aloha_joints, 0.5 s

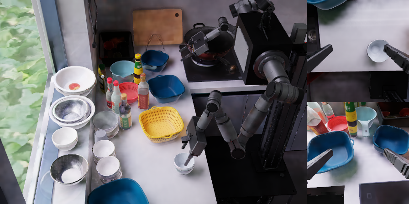R joints 65 -76 -65 -137 30 66 -4, 401 -409 220, 79 -2 -62, -3 -100 -2, 92. L joints -110 -83 106 -133 -9 133 -22, 484 408 236, 32 1 -95, -1 -100 -1, 92. Torso joints 621. Base. Camera 698 1523 1569, -5 -74 -67, -100 6 0
[-1.925, -1.451, 1.854, -2.326, -0.157, 2.320, -0.380, 1.00, 1.140, -1.321, -1.130, -2.398, 0.522, 1.144, -0.068, 1.00, 0.621, 0.000, 0.000, 0.000]

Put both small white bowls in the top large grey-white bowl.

[-1.925, -1.451, 1.854, -2.326, -0.157, 2.320, -0.380, 1.00, 1.140, -1.320, -1.129, -2.398, 0.522, 1.144, -0.068, 1.00, 0.621, 0.022, -0.012, 0.000]
